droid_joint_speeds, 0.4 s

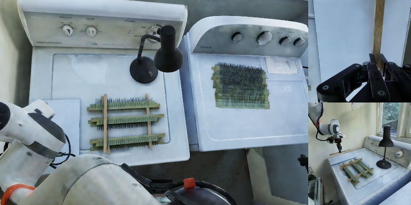R joints 32 18 22 -121 -8 138 52, 339 469 86, -2 2 -100, -12 99 2, 12. Camera 278 222 875, 26 -20 -95, 2 -98 21

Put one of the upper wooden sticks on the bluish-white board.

[0.06, 0.19, -0.05, 0.05, -0.08, 0.13, 0.08, 1.00]
